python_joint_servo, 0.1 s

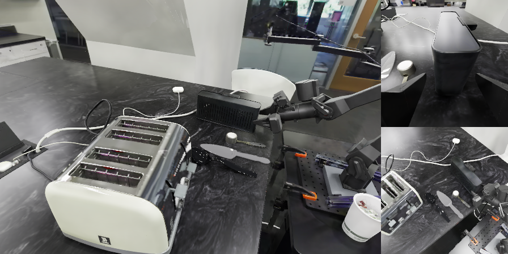R joints -31 72 25 20 -22 -11, 335 -123 64, 90 -10 -42, -11 -99 0, 79. Camera 361 618 468, 27 -79 -55, -94 -34 3
arm.servo_j([-0.533, 1.256, 0.433, 0.349, -0.383, -0.188])
arm.gripper.move(0.079)

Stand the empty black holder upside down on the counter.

arm.servo_j([-0.554, 1.106, 0.538, 0.021, -0.389, -0.225])
arm.gripper.move(0.080)
